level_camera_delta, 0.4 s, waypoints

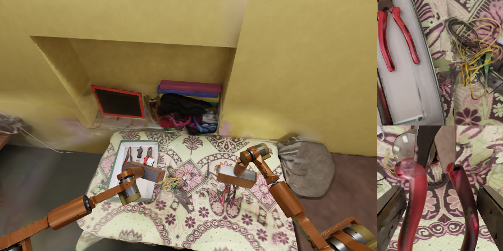R 208 861 310, 0 100 -1, 97 -1 -25, 44. L -167 807 367, 14 87 47, 96 -1 -29, 84. Base. Camera 995, 0 78 62, 100 0 0

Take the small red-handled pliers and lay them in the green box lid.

R397497489500533500456 L587498436501522500499 B500500500
